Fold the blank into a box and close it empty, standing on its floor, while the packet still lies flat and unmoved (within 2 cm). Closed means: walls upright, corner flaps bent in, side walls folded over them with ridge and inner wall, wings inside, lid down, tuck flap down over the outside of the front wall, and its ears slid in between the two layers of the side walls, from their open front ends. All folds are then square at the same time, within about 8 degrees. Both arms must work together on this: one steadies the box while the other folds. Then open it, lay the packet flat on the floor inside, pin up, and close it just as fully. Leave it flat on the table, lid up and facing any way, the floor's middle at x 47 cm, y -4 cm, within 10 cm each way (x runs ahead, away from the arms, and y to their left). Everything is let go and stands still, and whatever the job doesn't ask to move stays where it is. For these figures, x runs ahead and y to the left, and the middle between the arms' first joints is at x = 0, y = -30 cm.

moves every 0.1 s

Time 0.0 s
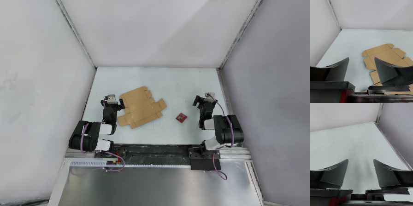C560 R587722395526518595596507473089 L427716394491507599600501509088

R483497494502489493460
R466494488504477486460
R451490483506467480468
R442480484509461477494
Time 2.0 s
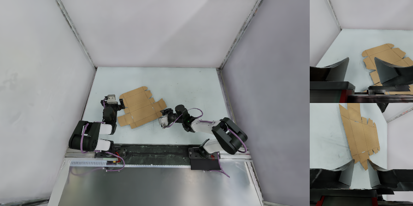C560 R502725361413542528491432572045 L427716394491507599600501509088

R459513484506478487500
R479507492504487492500
R496502497502495496500
R498498499501497499500
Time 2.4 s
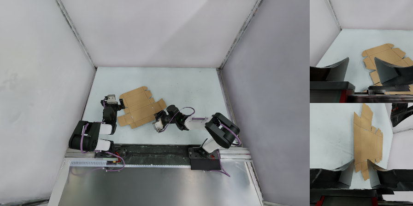C560 R495729357415549517474431568045 L427716394491507599600501509088

R497495501
R496494501
R496494501
R497495500
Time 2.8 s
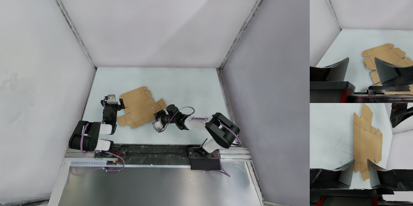C560 R494728358415549517473430567045 L427716394491507599600501509088

R498497499
hold
hold
hold
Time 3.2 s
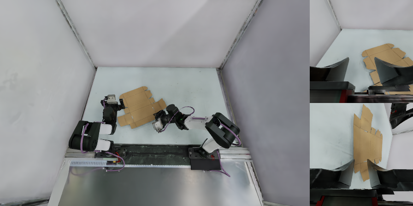C560 R494728357414549516473431567045 L427716394491507599600501509088

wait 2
R499508500
R498514499
R498520498
R499523496
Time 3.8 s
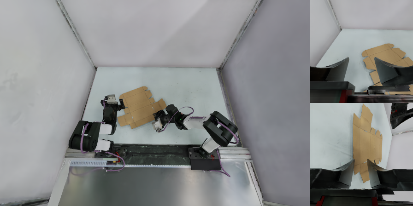C560 R493729358414548516473430566045 L427716394491507599600501509088

R501522495
R502519496
R501518497
R502518497
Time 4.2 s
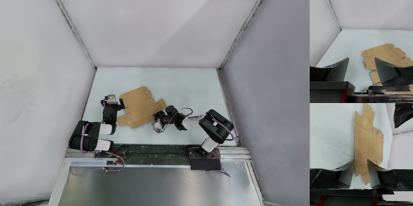C560 R492732358414548516473430566045 L427716394491507599600501509088

R502519496
R503518496
R503515495
R504513495
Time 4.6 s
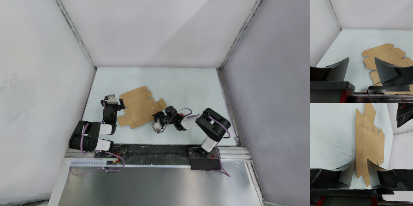C560 R492735359413547516474429566045 L427716394491507599600501509088

R504511494
R505512494
R505512494498502498500
R505513493498502498500
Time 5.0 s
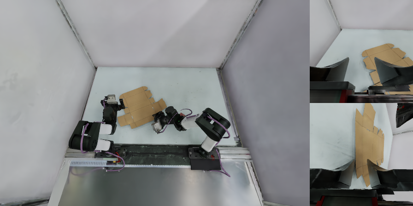C560 R492736359413547516474429566045 L427716394491507599600501509088

R505511494498501498500
R503506497
R501501501
R500499502
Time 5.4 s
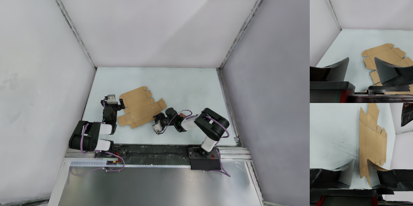C560 R493738357414548516473431567045 L427716394491507599600501509088

hold
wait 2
R500503500
R500506500
R500506500
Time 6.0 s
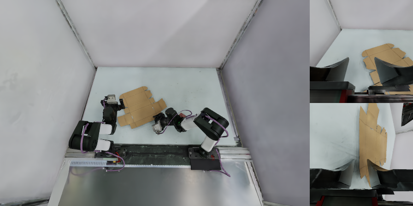C560 R493738358414548516474430567045 L427716394491507599600501509088

R501504500
R501502499
R502502499
R502502499
R501502499
R501502499
R501502499
R501505499
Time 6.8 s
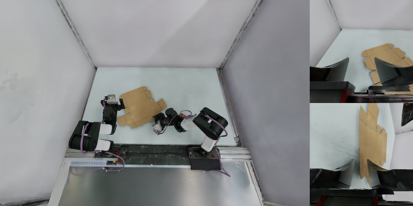C560 R493739358414548517474430566045 L427716394491507599600501509088

R501507499
R501507499
R502507499
R503507498498500498500
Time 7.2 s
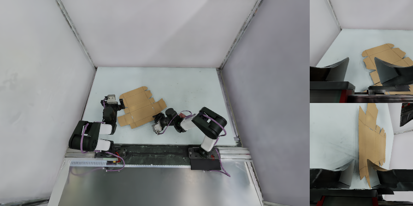C560 R492739358413546517475429565045 L427716394491507599600501509088

R503507497498500497500
R503507497498500497500
R503508498498500497500
R503507498498500497500
R503507497498500497500
R503502499498501497500
R502497500498501497500
R500497505498501498500
R498497508
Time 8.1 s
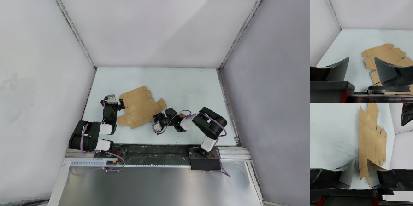C560 R492739358414548517474430566045 L427716394491507599600501509088

R497497511
R496497509
R496497511
R496497512
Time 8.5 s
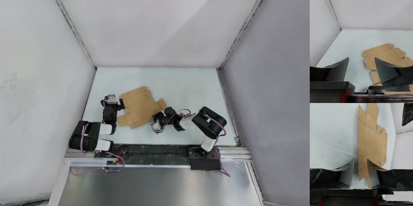C560 R491739359414549516473431567044 L427716394491507599600501509088

R495497514
R495497514
R496497512
R498497509
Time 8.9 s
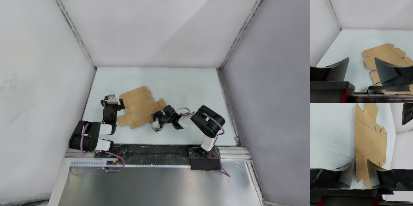C560 R490739362414549516473431567044 L427716394491507599600501509088

R499497507
R499497507
R499497507
R499497507
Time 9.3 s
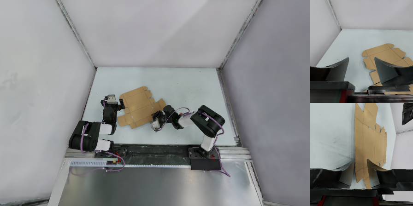C560 R490739362414549516473431567044 L427716394491507599600501509088

R499497506
R499497504
R499497503
R499497503
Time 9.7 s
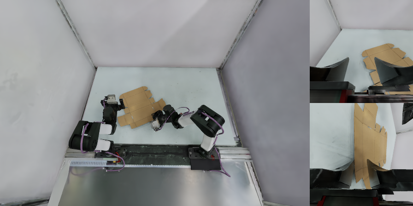C560 R490739363414549516473431568044 L427716394491507599600501509088

R499497503501500500460
R499497503501500500460
R498495503502500501470
R495491503503500503494
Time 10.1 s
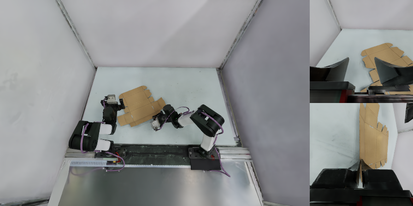C560 R490740363415550516472432568005 L427716394491507599600501509088

R497493501
R498495500
R499497499
R500498498
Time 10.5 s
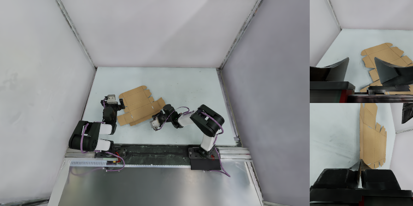C560 R490739364414549517473430567003 L427716394491507599600501509088

R500498498
R501499498
R501499498
R501500498
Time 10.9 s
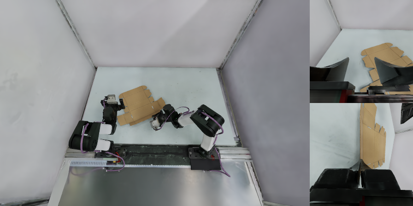C560 R489738364414548517474430566003 L427716394491507599600501509088

R501500498
R502501498
R502501498
R501501498
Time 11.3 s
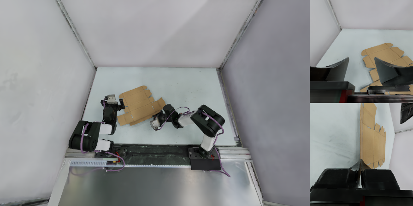C560 R490738364414548517474430566002 L427716394491507599600501509088

hold
hold
hold
R497500505492505496499 L503504512492504494467
R494498510484509493499 L506507524484509488467
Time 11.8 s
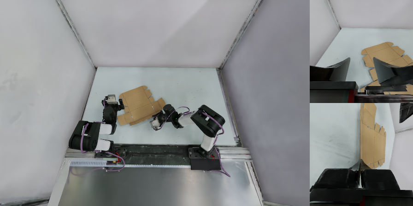C560 R489738365415549517474432568002 L427718394492511599600500508068

R491497516477513491499 L510508536478513482476
R491498517473515490499 L515506541475516478500
R492502517472516490499 L520516537471518477500
R493507516470516489499 L523529531466520476500
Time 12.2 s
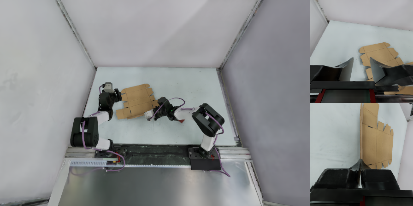C560 R485734370420558516481451585002 L428716409506529596599484498056

R495512516469516490499 L523531527465520475500
R496511518469516491499 L523525526466519475500
R497509519469516493499 L522520526467519474500
R496508517468516495499 L522516525468519474500
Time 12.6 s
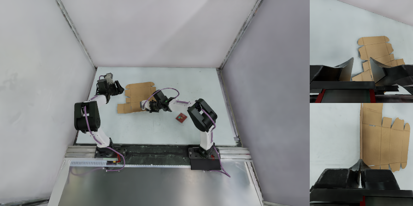C560 R482734378427567512494476597002 L432723422529551581592462491056

R496510515467515497499 L522516522468518474500
R496511513467514498499 L522516519467518474500
R498513506474509498499 L523514517466518474500
R500514498482505498499 L522512516466518474500
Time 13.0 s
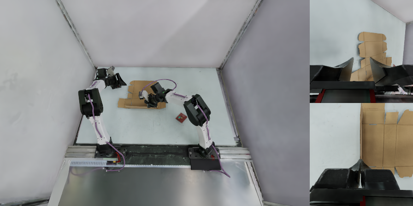C560 R480734385428569506508499600002 L435728434549561563582444491056

R502514492489501497499 L517507502474514480500
R502514490492499497499 L514503486481510486500
R502514491493498497499 L511498475487506490500
R502514492493498497499 L508491483494504493500
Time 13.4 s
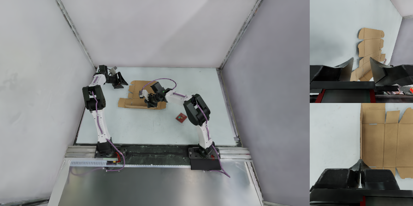C560 R480734385428570505510503599002 L438732436562565544573432498056

R502514492494498498499 L505489492498503495500
R502514492495498498499 L503489495500503496500
R503514493496499498499 L502490497500502497500
R503514493496499498499 L500490500
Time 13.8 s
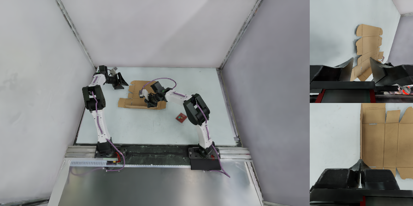C560 R480734385428570504510505599002 L440731434565564541570429499056

R503514493496499498499 L500492502
R504514494496499498499 L500495502
R504514494496499498499 L500498502
R504514494496499497499 L500498502
R503513493496499497499 L500498502
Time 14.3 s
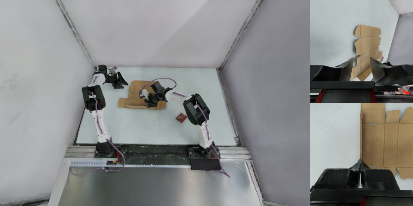C560 R480734385428570504510505599002 L440730434566563541570428498056

R503513493496499498499
R503513494497499498499
R503513494497499498499
R504513494495499498499 L503506506
R504513494493499498499 L505511510499501500500
R503513495493499498499 L506515513
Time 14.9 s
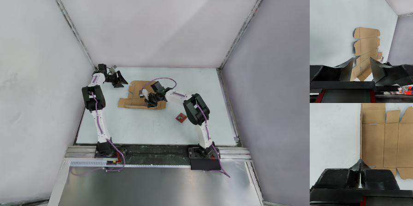C560 R480734385428569503510506599002 L439728437566562543570429495056

R502513494492499498499 L505522512497500500500
R503513493493499497499 L507529505494500500500
R504513494493499497499 L508529502493501500500
R504513494494499497499 L509525503494501500500
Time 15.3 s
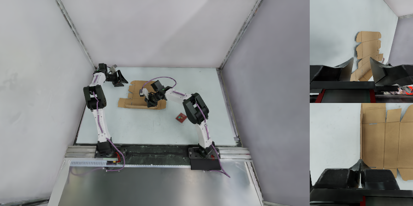C560 R480734386428569500510510599002 L439731440566562543570429495056

R503513494494499498499 L510522504494501500500
R503513494495499498499 L510522502494501500500
R503512495491499498499 L509521499494500500500
R503512496488499498499 L508520497494500500500
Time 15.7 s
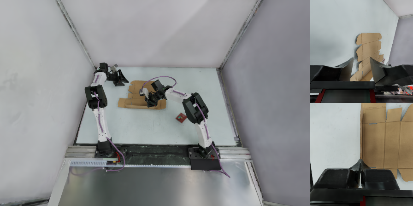C560 R480734386428569498510513599002 L440732442566562542570429495056

R503512495489499498499 L508519496494500500500
R504513493492499497499 L507519496495500500500
R504513492495499497499 L507519496495500500500
R503512493496499497499 L507519496495500500500
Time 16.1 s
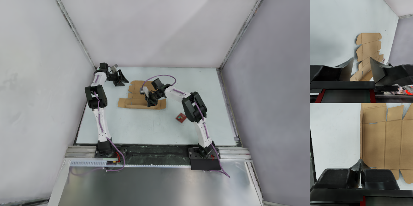C560 R480734387427568495510518598002 L440732442566562542570429495056

R503512493496499497499 L507518496495500500500
R503512493496499497499 L504515497496500500500
R503512493496499497499 L501509498
R503512492496499497499 L498504499
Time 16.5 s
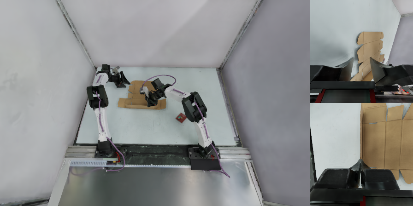C560 R480734387427568494510518598002 L442736441567563539570428497056

R503512492496499497499 L498501500
R503512493496499497499 L498500500
R503512493496499497499
R503512493496499497499
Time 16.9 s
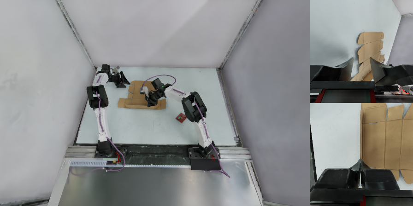C560 R480734387427568494510519598002 L442737441566564539570429498056

R503512493497499497499
R503512493497499497499
R503512493497499497499 L498499500
R503512493497499497499
R503512493497499497499
R503512493497499497499 L499498501
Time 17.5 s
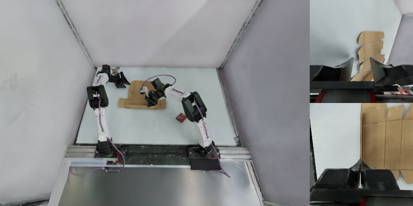C560 R480734387427568494510519598002 L442737440567564538570428498056

R503512493497499497499 L499497501
R503512493497499497499 L500497501
R503512493497499497499 L499497501
R503512493497499497499 L500497501
R503512493497499497499 L500498501
R503512493497499497499 L500498500
R503512493497499497499 L500498500
R503512493497499497499 L500502500
R503512493497499497499 L501506500
R503512493497499497499 L502509500
R503512493497499497499 L501507500
R503512493497499497499 L501508501
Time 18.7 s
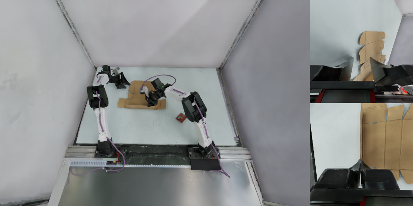C560 R480734387427568494510519598002 L442739440566564539570429498056

R503512493497499497499 L501509501
R503512493497499497499 L501512500
R503512493497499497499 L502514499
R503512493497499497499 L502512499
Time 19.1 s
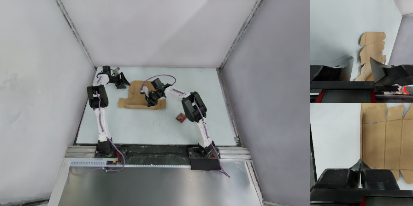C560 R480734387427568494510519598002 L442740441566563540570429497056

R503512493497499497499 L502511499
R503512493497499497499 L501511498
R503512493497499497499 L501511497
R503512493497499497499 L501511497
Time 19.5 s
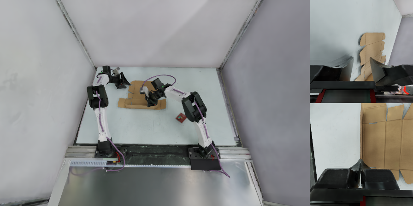C560 R480734387427568494510519598002 L442740441566563540570428497056

R503512493497499497499 L502511497
R503512493497499497499 L501511497
R503512493497499497499 L501511497
R503510494497499497499 L504504495497500501500
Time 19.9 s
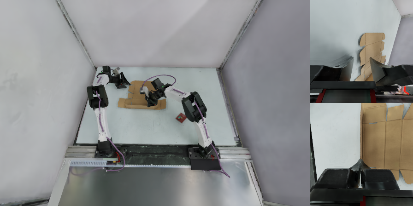C560 R480734387427568494510519598002 L442739441567562541569428497055

R502507496497499497499 L508498494497500501500
R502507496497499497499 L507498494496500501500
R501505497498499497499 L513498493497501501500
R501504498 L517498493497501501500
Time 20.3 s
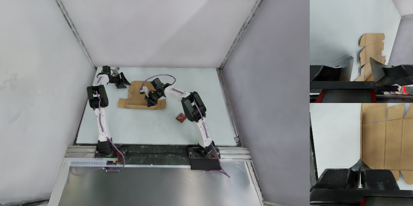C560 R480734387428569492510521597002 L442739441567562541569428497055

R501503498 L520498493497501501500
R501503499 L519498493497501501500
R501503499 L519498494497501501500
R501503499 L517498494497501501500
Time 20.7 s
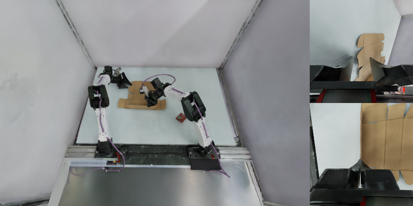C560 R480734386428569492510522597002 L446740441567563540569428498055

R500502499 L517498494497501501500
R500502499 L518498494
R500502499 L518498494
R500502500 L515498494
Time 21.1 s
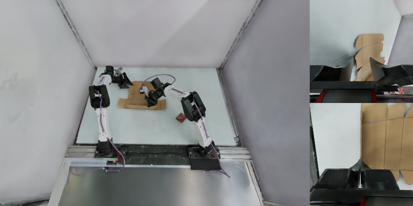C560 R480734386429570491510522597002 L448740441567563540569428498055

R500502500 L512498494
R500502500 L510498494
R500502500 L509498494
R500502500 L509498494
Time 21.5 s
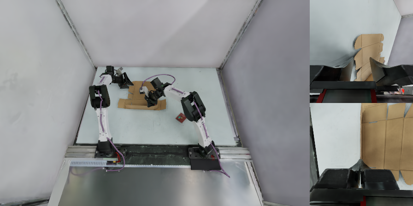C560 R480734386429570491509522597002 L448740441567563540569428498055

R500502500 L509498494
R500502500 L509498494
L509498494
L508498494
L506498495
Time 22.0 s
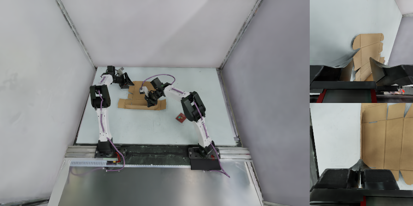C560 R480734386429570491509522597002 L450740441566564539570428498055

L503498495
R500502500 L501498496
L500498497
L500498498
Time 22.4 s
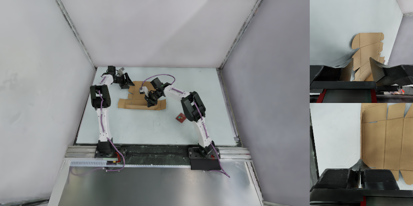C560 R480734386429570491509522597002 L451740440566564539570429498055

L499498498500500500460
R500502500 L499497499500500500460
L499496501501500500460
L499491506504500499484
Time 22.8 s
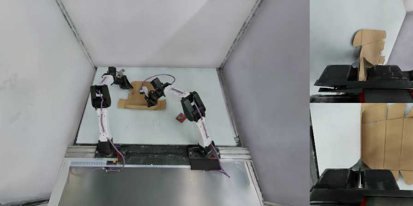C560 R481734386429570491509522597002 L451742437566566535571429502010

L498490509505500499490
L497492509505499500500
L497492509505499500500
L497492509505499500500
L497492509505499500499
L497492508505499500499
L497492508505500500499
L498493508504500500499
L499493508504500500499
L499493507504500500499
L499493507504500500499
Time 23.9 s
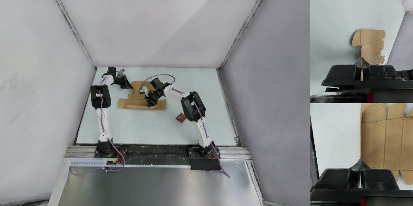C560 R481734386429570491509521597002 L452741437567565535570428501002

L499494507504500501500
L500494506503500501500
R500502499 L500495505
R500502498 L499497503
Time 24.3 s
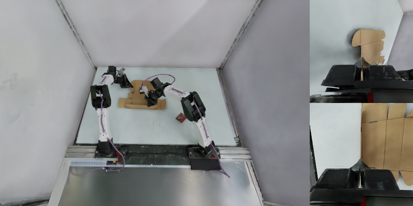C560 R480734387429570493510520598002 L452740439567564537570428498001

R500502497
R500502496
R500502496
R500502496 L500494499503499506500
R500502496 L501487497507499512500
R501502495 L502481494509499517500
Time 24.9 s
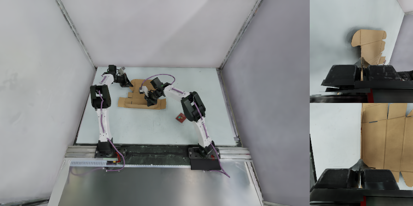C560 R480734388429570494510519598002 L452736439563566540574433495001

R501502494496500500499 L500481491510498519500
R501502494496500500499 L501485489510498520500
R502503494496500500499 L501491488509497520500
R502503494497499500499 L501494486509496520500
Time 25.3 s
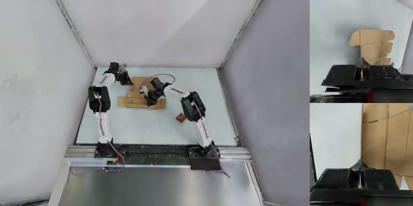C560 R480734388429570494510518598002 L453728437549572549586450488001

R502503494497499500499 L501495485509496520500
R502503494497499500499 L501496483509495519500
R502503494496500500499 L502497482508495519500
R502503494496500500499 L502500481508494519500
